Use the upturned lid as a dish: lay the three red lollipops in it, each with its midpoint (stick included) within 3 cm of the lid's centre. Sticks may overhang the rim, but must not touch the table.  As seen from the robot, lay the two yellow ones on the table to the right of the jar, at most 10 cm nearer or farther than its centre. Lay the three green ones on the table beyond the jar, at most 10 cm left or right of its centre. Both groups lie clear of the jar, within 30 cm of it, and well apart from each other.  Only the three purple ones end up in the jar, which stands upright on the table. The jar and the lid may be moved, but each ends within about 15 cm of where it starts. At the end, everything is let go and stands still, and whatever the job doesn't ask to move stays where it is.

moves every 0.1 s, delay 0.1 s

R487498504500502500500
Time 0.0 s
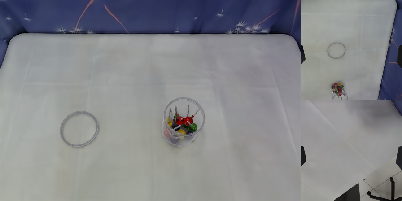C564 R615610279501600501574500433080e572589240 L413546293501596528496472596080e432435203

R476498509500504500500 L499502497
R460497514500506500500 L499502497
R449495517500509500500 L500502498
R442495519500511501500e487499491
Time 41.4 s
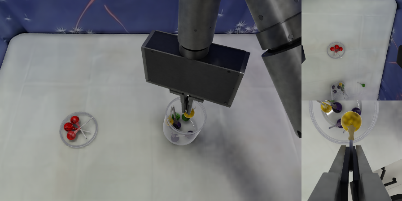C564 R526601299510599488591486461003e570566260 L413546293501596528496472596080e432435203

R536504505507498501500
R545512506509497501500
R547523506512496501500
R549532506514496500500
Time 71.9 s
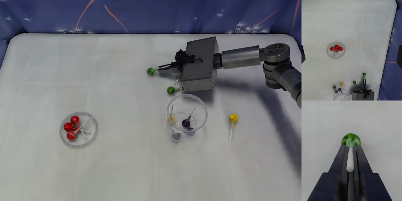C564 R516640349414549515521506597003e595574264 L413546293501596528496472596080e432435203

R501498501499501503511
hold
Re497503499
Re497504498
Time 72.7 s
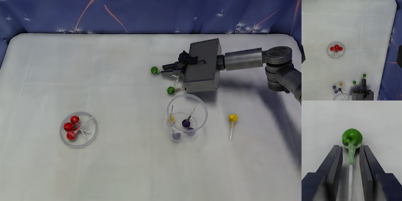C564 R517641350414548516523507597015e597573265 L413546293501596528496472596080e432435203

hold
hold
hold
hold
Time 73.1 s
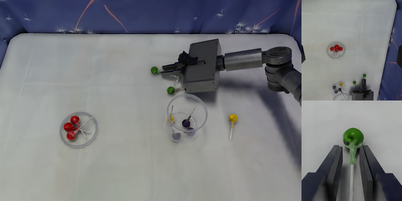C564 R517641349414548516522507597015e596574264 L413546293501596528496472596080e432435203

hold
R501488500499500499500
R501477499
R503468487497501489525
R506461476492503480525
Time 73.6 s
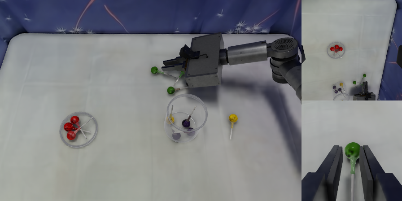C564 R518633347417555514525512596031e595580260 L413546293501596528496472596080e432435203

R507463463490505471508
R508460458489505466500
R508461455490506466500
R507464456491507467500e466473512
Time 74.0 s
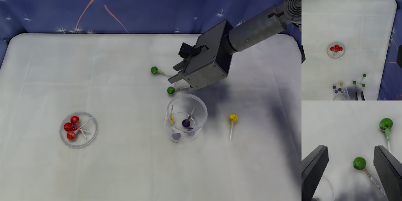C564 R523618328454588507540514590040e589582257 L413546293501596528496472596080e432435203

R506470454492505469500e463475507
R502475452494505473500
R503485461496504481500
R502493472498502489500
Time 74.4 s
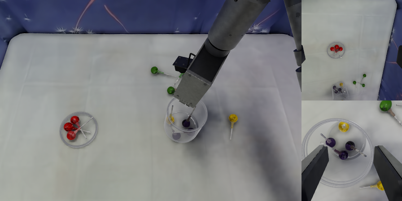C564 R527608309493600501551503586040e578575259 L413546293501596528496472596080e432435203

R501498486500501495500
R499499496
hold
hold
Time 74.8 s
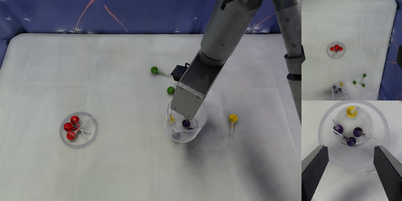C564 R528607305498600500553501585040e575574258 L413546293501596528496472596080e432435203

hold
R496510507500501500476
R491519513499503501476
R493523508499503502492
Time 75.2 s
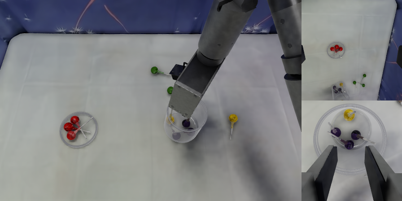C564 R527610308498600500554501584021e575575258 L413546293501596528496472596080e432435203

R495523503499502501500
R498521501
R498518501
R498516500
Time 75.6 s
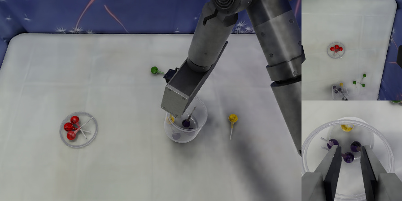C564 R525620310497600499556502583016e575577256 L413546293501596528496472596080e432435203

R498515500
R499515500
R500516499
R500517499
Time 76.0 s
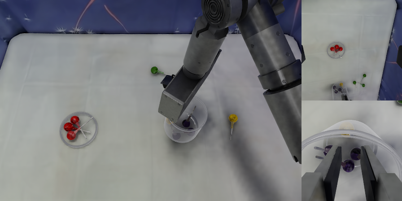C564 R524625310496600499556502583016e575578255 L413546293501596528496472596080e432435203

R500516499
R500514499
R500514499
R500511499
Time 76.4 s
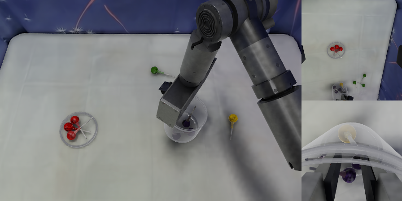C564 R524632310496600499556503583016e575581253 L413546293501596528496472596080e432435203

R500508499
R498504501
R495501503
R495500502
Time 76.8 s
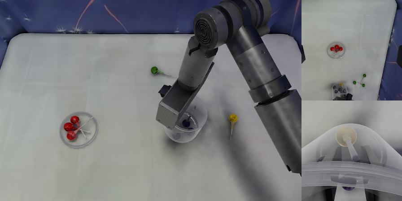C564 R523636310497600498556503583016e575581252 L413546293501596528496472596080e432435203

R497499502
R498500502500500500491
R498499502501500500491
R499499500500500501491
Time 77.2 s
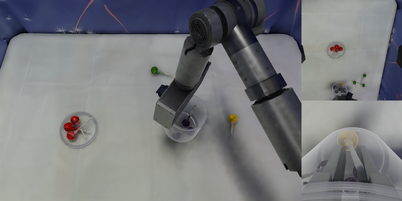C564 R522636310497600499556503583006e574580253 L413546293501596528496472596080e432435203

R500500500500500501493
hold
hold
hold
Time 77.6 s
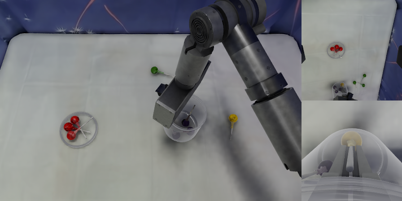C564 R522635311496600499556503583002e574581252 L413546293501596528496472596080e432435203

R505499495
R511499489
R508501492
R502503498e506501502
R500502500500500500514e505499504
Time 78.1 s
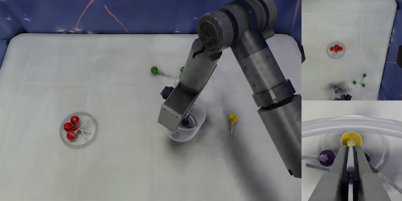C564 R524635308496600499556503583002e576583251 L413546293501596528496472596080e432435203

R502501502500500499507
R496500506
R490499510
R493498506
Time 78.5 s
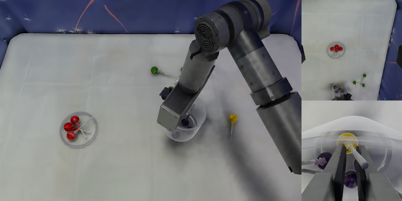C564 R524636309497600499556503583008e576582252 L413546293501596528496472596080e432435203

R497498502
R500500501500500500492
R500500500500500500492
hold
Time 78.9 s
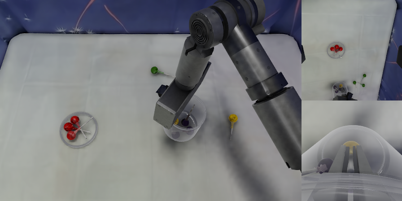C564 R522636310497600499556503583003e575580253 L413546293501596528496472596080e432435203

hold
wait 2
R501492500500500500506
R502484499
R502470500
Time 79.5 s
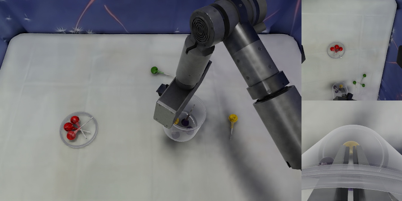C564 R523634310497600499556503583003e575579254 L413546293501596528496472596080e432435203

R503460500
R502453501
R501451501
R500456502
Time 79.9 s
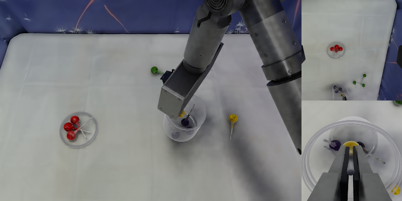C564 R524614310497600498556503583003e574573258 L413546293501596528496472596080e432435203

R499462503
R499479502
R499494501
hold
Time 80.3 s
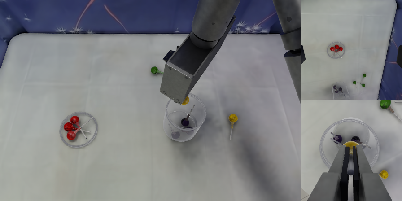C564 R524604311496600500556502583003e574568261 L413546293501596528496472596080e432435203

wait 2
R512498497497506501509
R525496493494512503500
R538501492489521504500
R544507490485528505500
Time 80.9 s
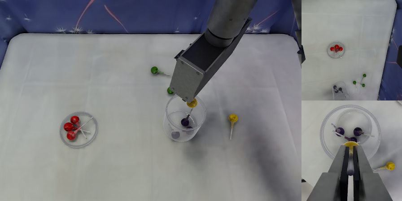C564 R533603308492599491570511570003e578570262 L413546293501596528496472596080e432435203

R543514490483530504500
R541520490481530502500
R537524490479530500500
R534525491479529499500
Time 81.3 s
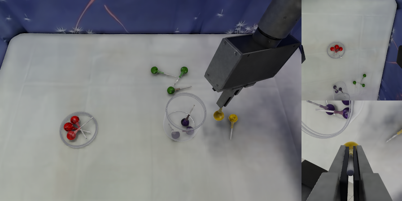C564 R549610304481594470593527526003e588575262 L413546293501596528496472596080e432435203

R533529491478529497500
R531532492477528496500
R529535491477525495500
R527537491478523494500
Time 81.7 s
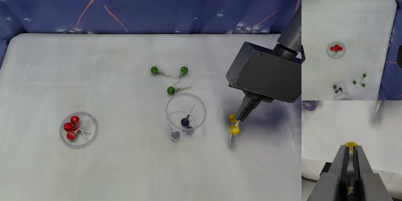C564 R561621301472584453596522483003e595577262 L413546293501596528496472596080e432435203

R520534493484516495500
R516531496489510497500
R509523497494505499500
R505517499
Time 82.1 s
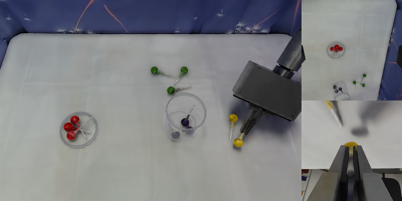C564 R569636298466574442591509459003e603574265 L413546293501596528496472596080e432435203

R504515504
R504513508
R503504506500500499514
R501499500499500500510
